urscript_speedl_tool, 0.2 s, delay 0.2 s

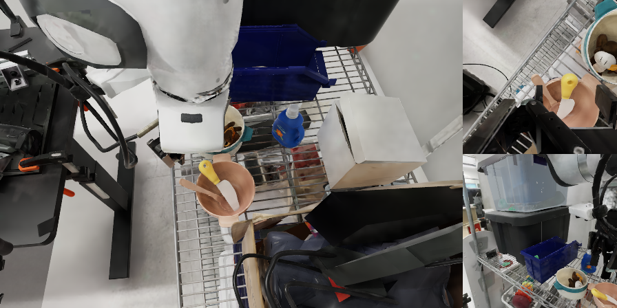R -68 446 240, -12 99 7, 66 3 75, 59. Camera 611, 0 89 45, 100 0 0

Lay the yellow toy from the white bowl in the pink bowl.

halt
